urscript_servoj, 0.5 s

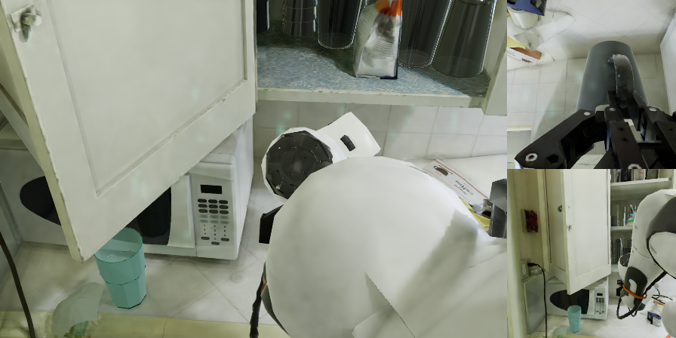R joints -59 -45 52 -171 -8 181 54, 434 -158 278, 50 -59 -63, 76 65 -1, 17. Camera -36 308 802, 64 -46 -61, -58 -81 0
servoj([-1.0283, -0.7835, 0.9120, -2.9813, -0.1408, 3.1588, 0.9383])
rq_move(207)

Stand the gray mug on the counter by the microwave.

servoj([-1.4770, -0.8026, 1.4391, -2.9021, -0.0604, 3.2802, 1.1944])
rq_move(254)
